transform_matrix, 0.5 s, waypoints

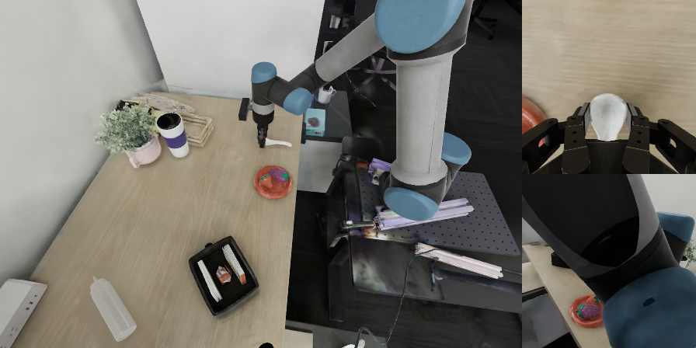R 501 -178 46, 0 0 -100, 1 -100 0, 40. Camera 427 506 766, 7 -58 -81, -99 -12 0
matrix: 1.000 0.009 -0.002 0.501 0.009 -1.000 0.002 -0.178 -0.002 -0.002 -1.000 0.046; gripper: 0.040

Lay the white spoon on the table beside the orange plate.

matrix: 1.000 -0.002 -0.002 0.494 -0.002 -1.000 0.002 -0.154 -0.002 -0.002 -1.000 0.045; gripper: 0.000
